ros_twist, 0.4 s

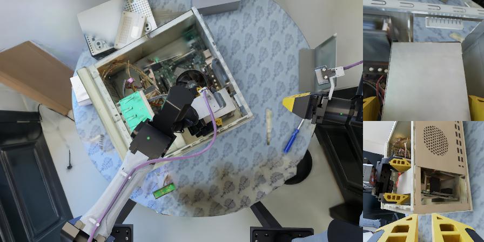R 455 -254 215, 24 87 -43, 24 -49 -84, 9. L 444 -58 156, 28 -69 -67, -88 -47 12, 77. Camera 397 -10 857, 1 5 -100, 0 -100 -5

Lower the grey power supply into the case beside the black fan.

right_twist: {linear: {x: 0.000, y: 0.000, z: 0.000}, angular: {x: 0.00, y: 0.00, z: 0.00}}
right_gripper: {position: 0.009}
left_twist: {linear: {x: -0.013, y: 0.015, z: 0.060}, angular: {x: 0.01, y: -0.01, z: 0.00}}
left_gripper: {position: 0.076}
